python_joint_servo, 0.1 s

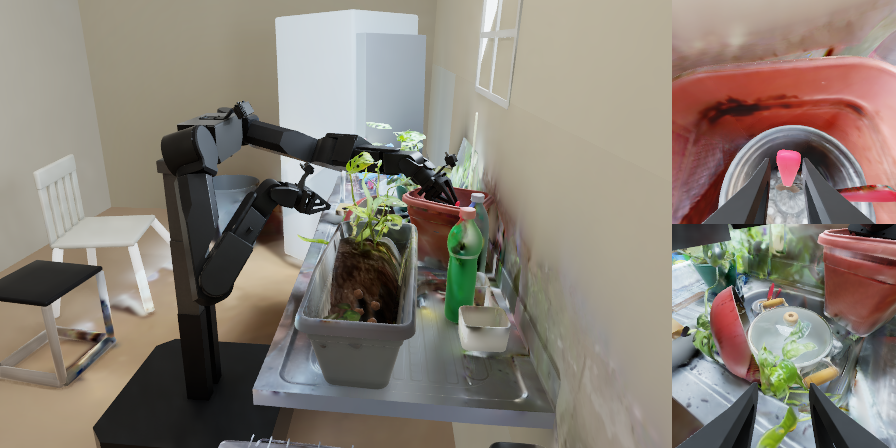R joints -17 28 41 -140 -19 -28 63, 352 -76 152, 80 48 -36, 51 -86 -1, 39. L joints 79 11 -64 31 59 12 -42, 725 -112 178, 72 -35 -61, -44 -90 -1, 24. Camera 545 -1481 608, -10 93 -34, 99 11 0
right.servo_j([-0.294, 0.495, 0.717, -2.437, -0.337, -0.493, 1.098])
right.gripper.move(0.039)
left.servo_j([1.374, 0.192, -1.121, 0.549, 1.025, 0.211, -0.730])
left.gripper.move(0.024)

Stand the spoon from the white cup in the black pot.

left.servo_j([1.375, 0.192, -1.120, 0.542, 1.026, 0.208, -0.728])
left.gripper.move(0.027)
